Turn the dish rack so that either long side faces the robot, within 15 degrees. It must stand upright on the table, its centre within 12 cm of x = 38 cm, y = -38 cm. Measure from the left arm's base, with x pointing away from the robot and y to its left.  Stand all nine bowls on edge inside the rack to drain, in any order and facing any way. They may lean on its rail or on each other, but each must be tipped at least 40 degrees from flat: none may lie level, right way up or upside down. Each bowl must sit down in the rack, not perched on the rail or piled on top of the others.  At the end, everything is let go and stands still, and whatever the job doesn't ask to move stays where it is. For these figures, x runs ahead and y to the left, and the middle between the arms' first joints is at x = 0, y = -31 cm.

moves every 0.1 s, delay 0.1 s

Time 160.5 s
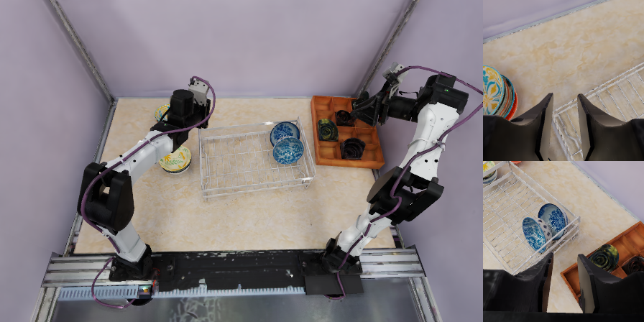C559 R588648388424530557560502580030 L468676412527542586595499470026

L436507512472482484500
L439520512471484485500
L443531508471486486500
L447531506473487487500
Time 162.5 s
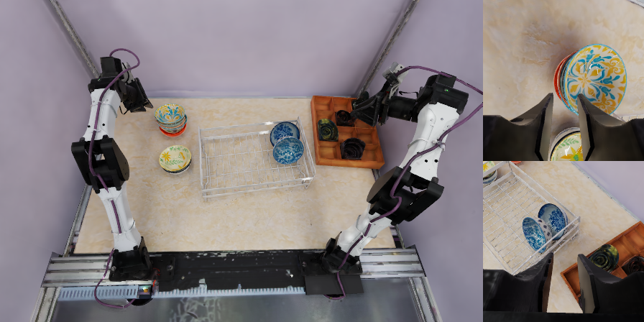C559 R588648388424530557560502580030 L414688427511578562591467525026

hold
hold
hold
hold
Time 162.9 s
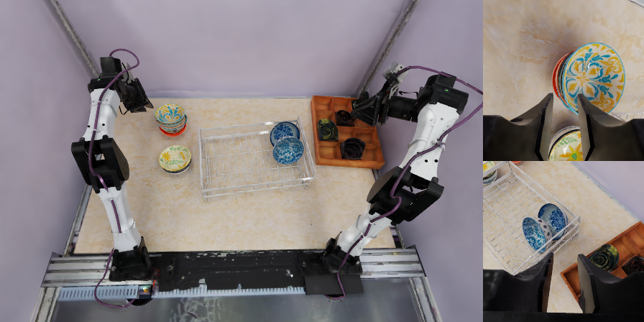C559 R588648388424530557560502580030 L414688427512578562590466526026

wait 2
L500502502
L500505503
L501511507499501501500
L502516510
L502513509
L504514505
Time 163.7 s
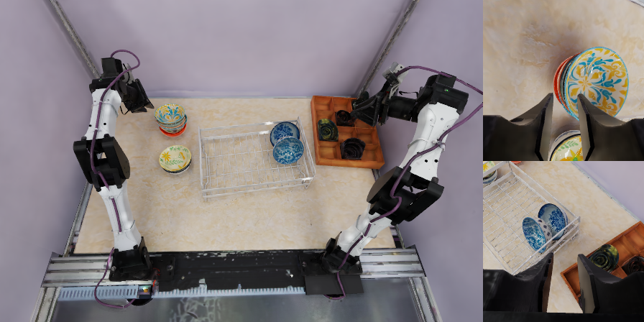C559 R588648388424530557560502580030 L413691429512579560590466526026

L506510505
L506509506501501501500
L507512504
L506514502
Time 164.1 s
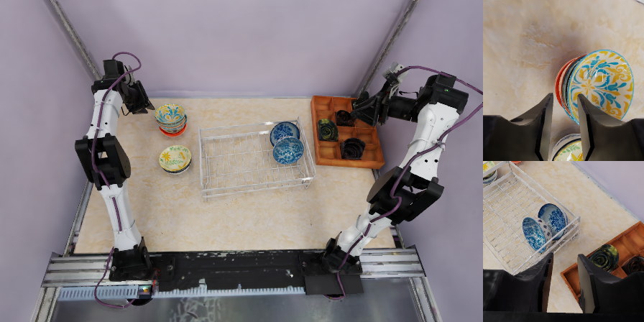C559 R588648388424530557560502580030 L413694430512579560590466526026

L507515502
L508514501
L508511502
L508509502
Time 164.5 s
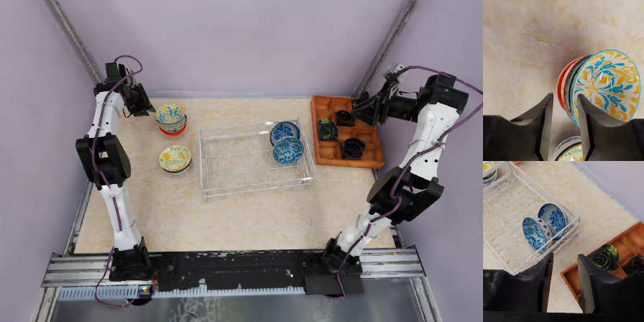C559 R588648388424530557560502580030 L414697430513580559590466527026

L507506502
L506504501
L506501501
L505500501
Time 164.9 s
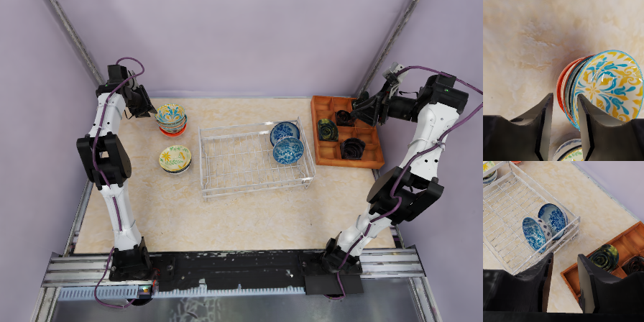C559 R588648388424530557560502580030 L414699430513580559590466527026

L505500500
L505499501
L505498500
L503495501
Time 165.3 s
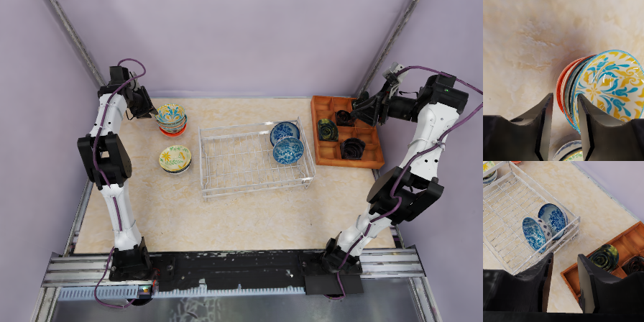C559 R588648388424530557560502580030 L415701430513580559590466526026

L500493501
L498492501
L498491500
L498492500
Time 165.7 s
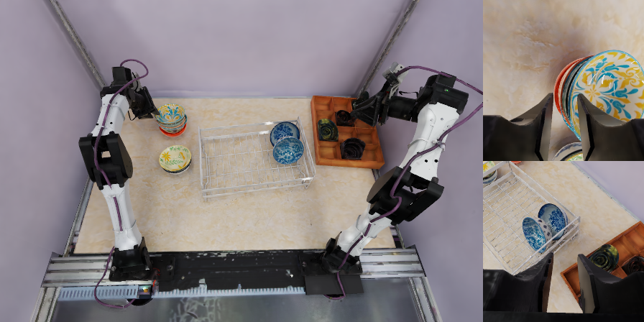C559 R588648388424530557560502580030 L416701430512580559591467526026

L499492499
L499494499
L500497499
hold
